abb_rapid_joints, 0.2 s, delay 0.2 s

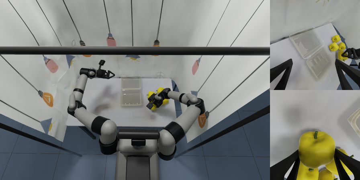R joints -78 41 -100 -87 -6 -13 -44, 393 -131 79, -4 15 -99, 64 76 9, 68. L joints -55 49 -38 -71 66 50 -46, 572 238 256, 37 -71 -60, -49 -70 52, 88. Camera -157 3 1252, 51 2 -86, 3 -100 -1
T_ROB_R: MoveAbsJ [-77.8,40.7,-100.4,-86.5,-6.1,-12.6,-44.4], vmax, fine, tool0;
T_ROB_R: g_MoveTo 67.6;
T_ROB_L: MoveAbsJ [-55.4,49.1,-38.4,-70.8,66.0,50.1,-46.1], vmax, fine, tool0;
T_ROB_L: g_MoveTo 88.5;

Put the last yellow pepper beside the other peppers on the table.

T_ROB_R: MoveAbsJ [-76.0,39.6,-100.2,-85.0,-7.7,-12.9,-42.7], vmax, fine, tool0;
T_ROB_R: g_MoveTo 26.9;
T_ROB_L: g_MoveTo 89.6;
